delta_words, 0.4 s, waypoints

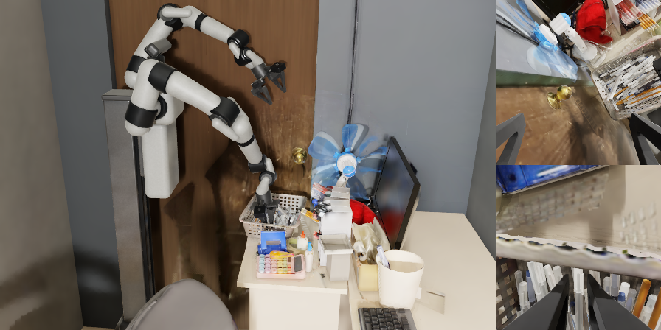R 79 866 1712, 19 98 -12, -96 21 20, 15. L 108 417 1895, 56 83 -7, -60 34 -72, 89. Camera 909, 0 34 94, 100 0 0

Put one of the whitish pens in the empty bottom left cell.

R right 3 down 15 away 2 ccw 1 L right 0
